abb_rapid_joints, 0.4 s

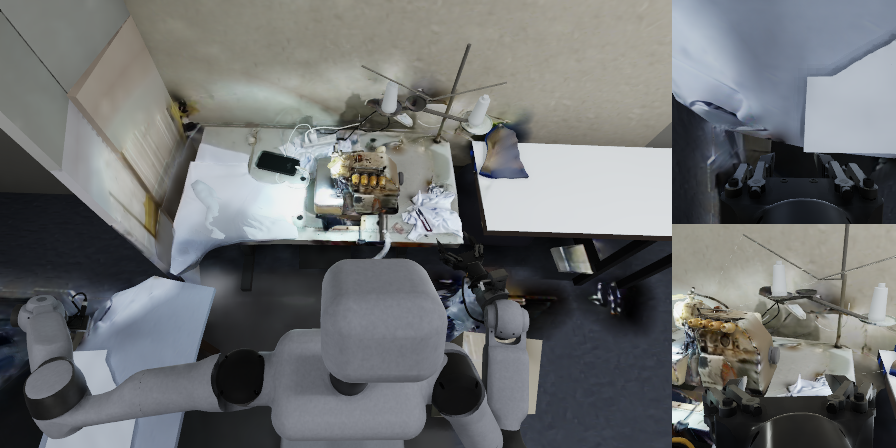R joints -98 63 72 135 37 -36 -25, 419 -327 324, 92 25 -29, 26 -96 0, 88. L joints 152 -7 -87 -56 18 -26 46, 165 878 91, -2 31 -95, -100 -7 0, 44. Camera -88 24 1335, 48 0 -88, 0 -100 0
T_ROB_R: MoveAbsJ [-98.0,63.2,71.7,134.5,37.5,-35.6,-24.9], vmax, fine, tool0;
T_ROB_R: g_MoveTo 87.8;
T_ROB_L: MoveAbsJ [151.9,-6.9,-87.3,-56.1,17.8,-25.9,45.9], vmax, fine, tool0;
T_ROB_L: g_MoveTo 43.7;

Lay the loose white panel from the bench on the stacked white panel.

T_ROB_L: MoveAbsJ [160.2,2.0,-74.0,-42.4,3.3,-35.5,31.5], vmax, fine, tool0;
T_ROB_L: g_MoveTo 42.6;
